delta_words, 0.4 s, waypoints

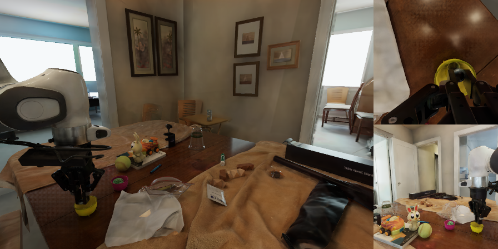R -296 330 448, -1 100 -2, -100 -2 -2, 18. Camera 385, 0 25 97, 100 0 0

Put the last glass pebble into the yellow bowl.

R right 1 up 2 away 8 tipaway 2 cw 1 tipright 1 close 18
